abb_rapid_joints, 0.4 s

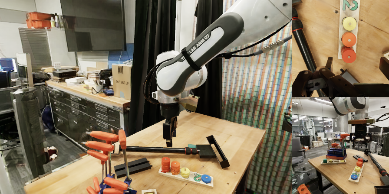R joints -12 -3 9 -134 -2 127 -28, 474 -35 153, -9 -4 -100, -43 90 0, 74. Camera 132 450 497, 68 -68 -26, -71 -71 -1
MoveAbsJ [-12.1,-2.9,8.7,-134.4,-2.1,127.3,-27.9], vmax, fine, tool0;
g_MoveTo 74.4;

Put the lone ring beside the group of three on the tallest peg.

MoveAbsJ [-12.3,-4.5,8.5,-136.2,-1.7,128.2,-28.1], vmax, fine, tool0;
g_MoveTo 73.9;
